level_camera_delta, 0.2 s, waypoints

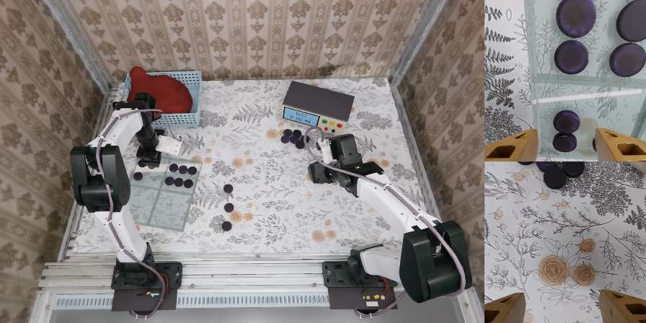R 219 854 454, -15 83 54, 96 0 26, 50. L -311 872 518, 0 100 2, -10 2 -99, 40. Camera 944, -3 87 49, 100 4 0

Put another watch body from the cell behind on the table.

R500500500500501500501 L458522509496506500501
